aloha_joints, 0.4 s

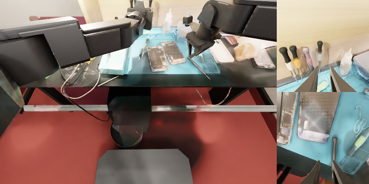R joints -80 40 94 -93 -85 -28 76, 595 -198 67, 6 0 -100, 44 -90 2, 22. L joints 68 -13 -88 69 79 34 4, 788 -15 132, 92 -37 -15, -38 -93 2, 21. Torso joints 120. Base. Camera 219 26 419, 50 0 -86, -1 -100 -1
[1.195, -0.233, -1.532, 1.203, 1.386, 0.592, 0.076, 0.21, -1.391, 0.694, 1.643, -1.629, -1.490, -0.492, 1.326, 0.22, 0.120, 0.000, 0.000, 0.000]

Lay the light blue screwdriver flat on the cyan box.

[1.160, -0.104, -1.471, 0.909, 1.314, 0.406, 0.181, 0.21, -1.405, 0.748, 1.732, -1.618, -1.584, -0.402, 1.378, 0.23, 0.120, 0.000, 0.000, 0.000]
